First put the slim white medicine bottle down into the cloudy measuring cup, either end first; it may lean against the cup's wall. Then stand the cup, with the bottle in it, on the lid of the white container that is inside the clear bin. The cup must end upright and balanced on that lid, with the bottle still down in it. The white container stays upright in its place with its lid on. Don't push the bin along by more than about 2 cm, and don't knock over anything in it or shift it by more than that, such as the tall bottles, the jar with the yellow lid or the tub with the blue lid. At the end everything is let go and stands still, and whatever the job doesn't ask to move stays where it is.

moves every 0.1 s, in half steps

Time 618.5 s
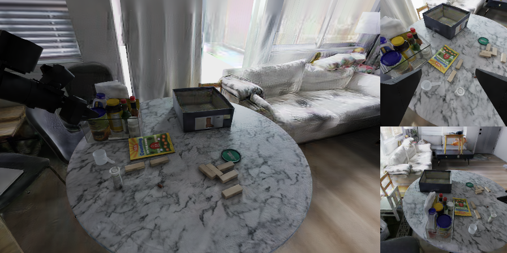C533 R430567372545565562581500441087

R503512497500500500494
R505524495498500501495
R506528493
R505526495
R506528493
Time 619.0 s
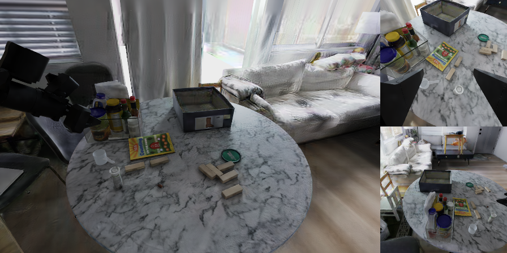C533 R431573370545566560580500440081

R506528493498500501500
R504522495
R505522495499500502496
R505526495499500502495
R506528493
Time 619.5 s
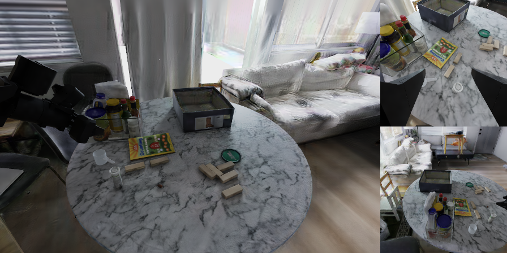C533 R433580369544567559580500440075

R506526493
R506528493498500501500
R506526493
R505522495
R505524495
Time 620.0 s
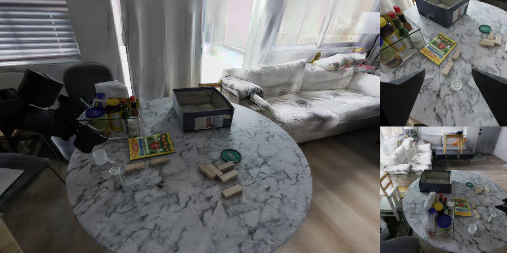C533 R434587367544568558580500440076

R505526495499500502500
R506526493
R506528493498500501500
R505528495
R505528495
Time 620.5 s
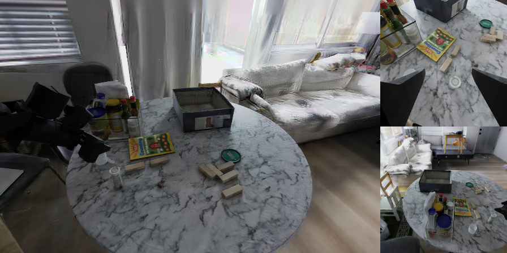C533 R436594365543569558580500440076

R505524495499500502500
R505524495498500501491
R505526495498500501491
R506528493
R508526494
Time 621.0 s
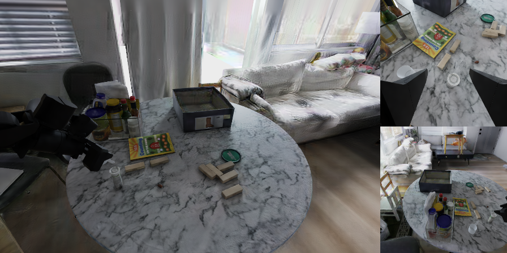C533 R437600364543571557580500440067

R507526496498500501500
R505526495
R505522495
R503514497
R503512497499500502496
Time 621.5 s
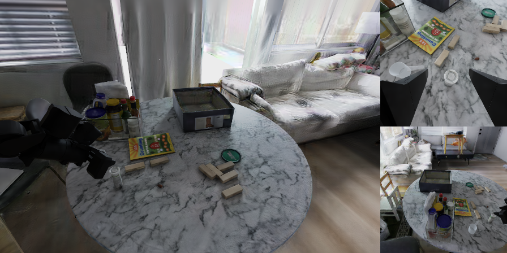C533 R439605362542572556580500439065

R502514499
R503516497
R503516497
R503512497
R502512499
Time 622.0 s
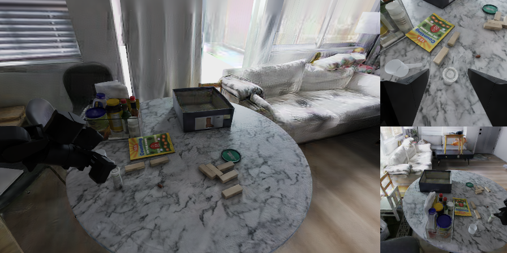C533 R440609361542572555580500440062

R502510499
R502510499498500501500
R502508499
R502508499
R502506499
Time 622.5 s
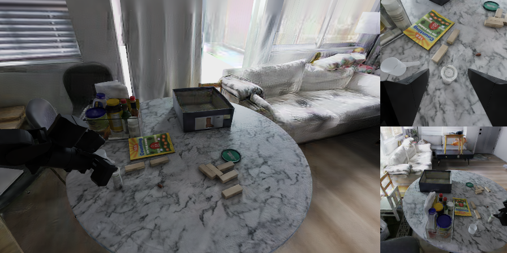C533 R440612361541573555580500440062

R501508498
R502508499
R502508499
R502508499
R501508498
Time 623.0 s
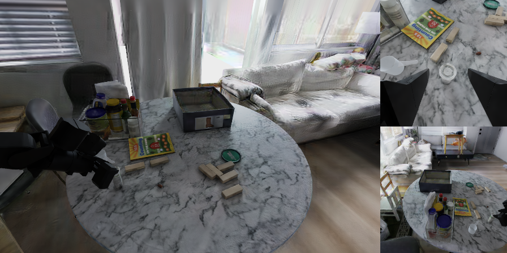C533 R441614360541573555580500440062

R500508500
R500506500
hold
hold
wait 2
R501506502498500501492
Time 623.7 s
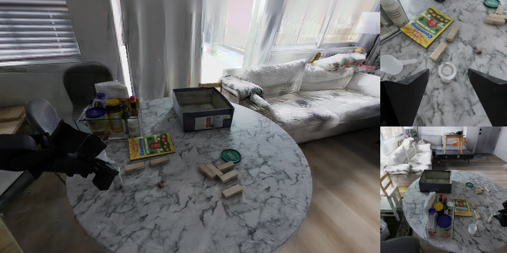C533 R441615360541573555580500440058

R503512505499500502492
R502512507
R503512505
R503508505
R503508503
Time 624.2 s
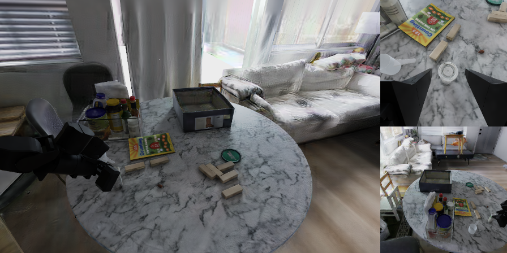C533 R441618361540573555580501440054

R503508503
R501508502
R501506504
R501510502
R503510503
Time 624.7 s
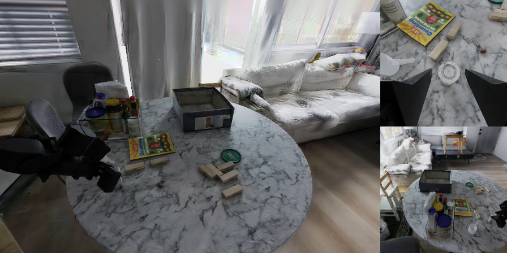C533 R442620362540573555580501440054

R503508503
R501508502
R501508502
R503508503
R501506502
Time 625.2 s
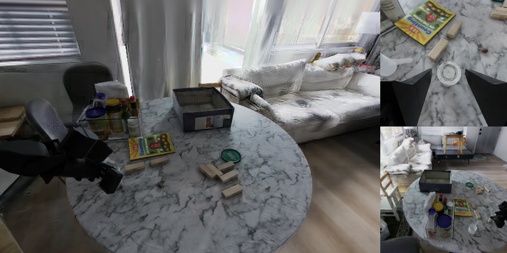C533 R442622363540573555580501440054

R500502500500500500472
R499500502500500500472
R500500500498500499486
hold
hold
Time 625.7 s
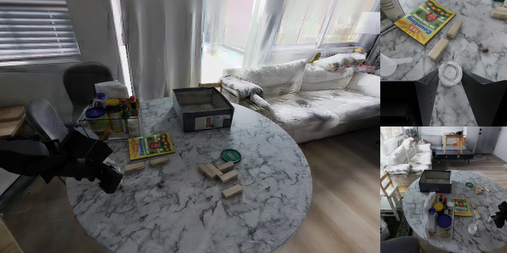C533 R442622363540574554580500440030

hold
R502500501501500498507
R499500502
hold
hold
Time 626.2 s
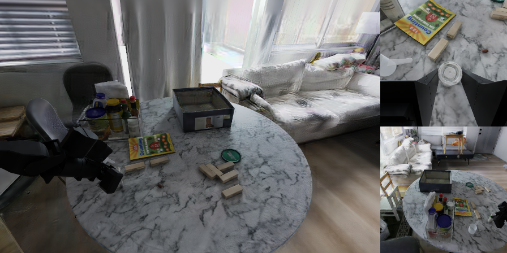C533 R442622363541573554580500440030

hold
hold
R499462502500494500500
R499426502500490500500
R477418529502484499500
R454432551500482500500
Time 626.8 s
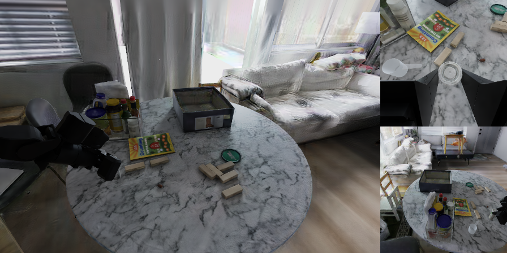C533 R439610367536573558585500447030

R457464548500486500500
R473488528500494500500
R482502520
R481500522500496500500
R479500523
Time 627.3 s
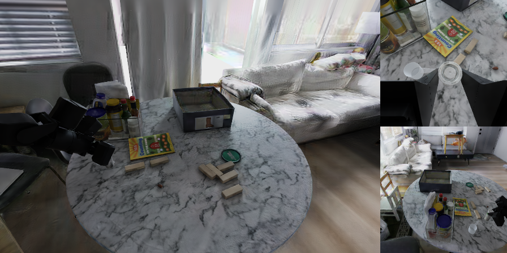C533 R432607374533573559588500452030

R481500522500496500500
R479500523500494500500
R487498517
R485498517
R484500518500498500500
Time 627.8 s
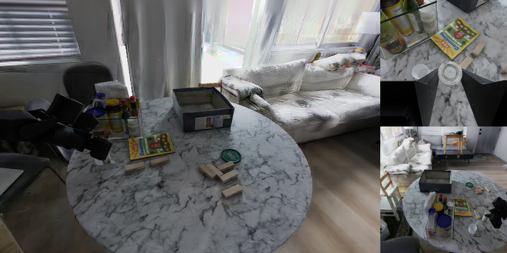C533 R428607379531574560589500455030

R481500522500496500500
R481500524
R481498524502496501500
R479500523502496501500
R482500520500496500500
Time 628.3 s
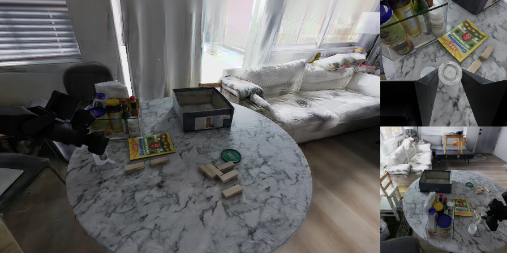C533 R423607385528573562591500458030

R485500517
R487498515500498500500
R487500515
R487500515500496500500
R488500513
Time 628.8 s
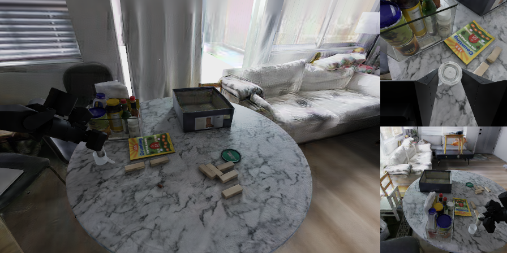C533 R420607388527574562592500460030

R490500512
R490498512500498500500
R493498510
R493500509
R494500507500498500500
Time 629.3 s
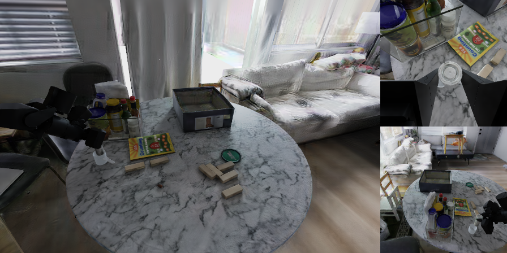C533 R418607391526574562592500461030

R494500507
R493498509
R493500509
R494500507500498500500
R496500507
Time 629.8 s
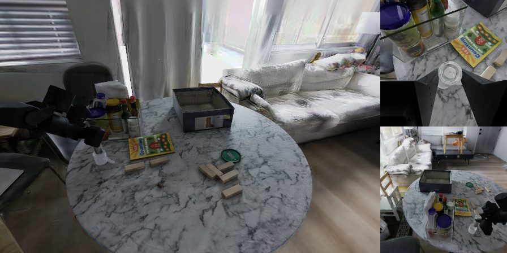C533 R416607392525574562593500462030

R494500507
R493500509
R493498509
R494500507502498501500
R496500505
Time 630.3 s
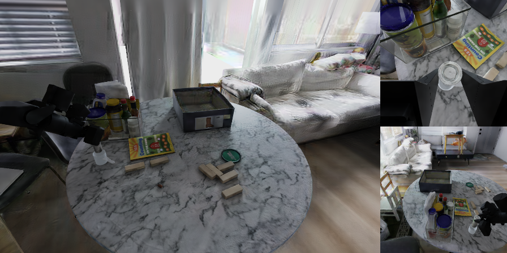C533 R415607394525574563593500463030

hold
hold
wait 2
R500512500
R500522500
R500528500
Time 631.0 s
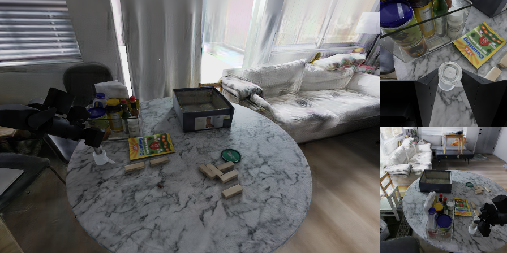C533 R414610394525573563593500463030

R500522500
R500520500
R500518500
R498514501
R500514500
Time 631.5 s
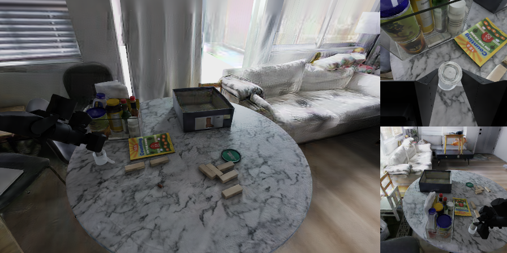C533 R414615394525573563593500463030

R500514500
R500514500
R500512500
R500510500
R500508500
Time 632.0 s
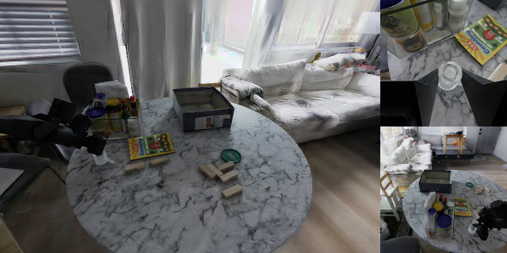C533 R414618394525573563593500463030

R498510499
R500508500
R499510502
R500508500
R498508501
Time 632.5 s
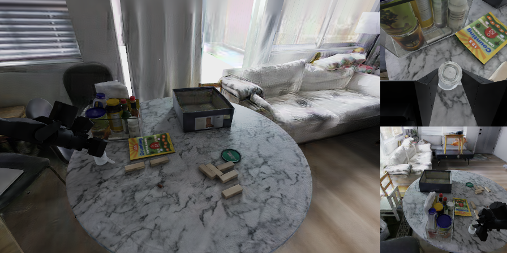C533 R414620394525573563593500463030

R500510500
R500510500
R500510500
R500506500
R500502500501500498532
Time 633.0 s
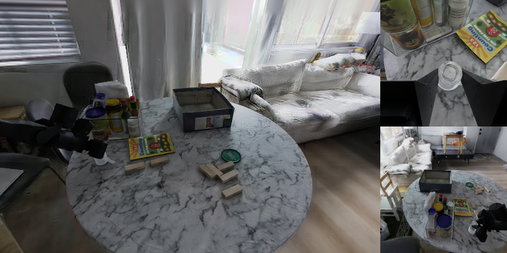C533 R414622394525573563593500464036

R500502500498500499532
R500502500498500499520
hold
hold
hold
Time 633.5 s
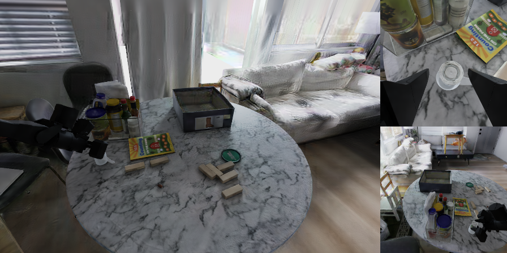C533 R414622394525573563593500464063

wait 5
R501506498
R501512498
R500514500
R500514500
R500512500
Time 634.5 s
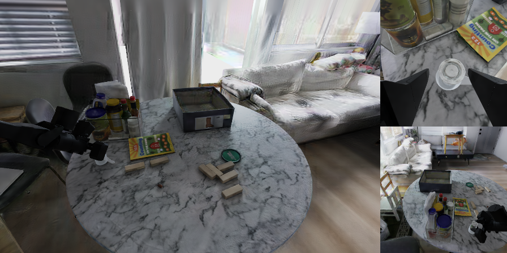C533 R414624394525573563593500464063

R500512500
R500512500
R501512498
R498510499
R498512499
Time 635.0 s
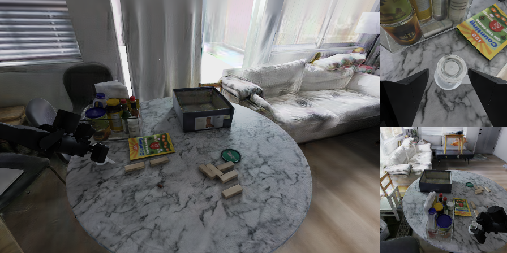C533 R414627394525573563593499463063

R500510500
R500510500
R500510500
R500512500
R500512500
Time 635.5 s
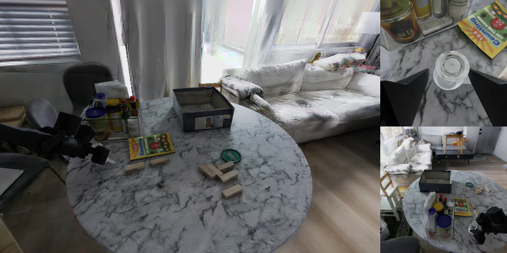C533 R415629394525573563593499463063

R498506499499500502474
R498502499500500500474
R501502498500500500489
hold
hold
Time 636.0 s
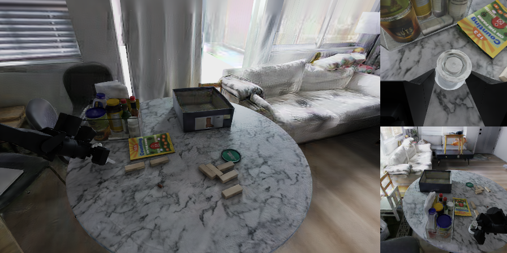C533 R415629394525573563593499463042

hold
R500500500500500500506
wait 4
R504462507500496500500
R508422515500492500500
R522398541502492499500
R532402557500490500500
R538406565500490500500
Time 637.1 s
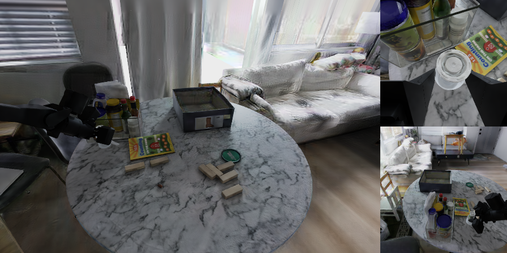C533 R419611403521574564595500470042

R538408565500490500500
R539410569500490500500
R539414574502490501500
R530450554500492500500
R519482535
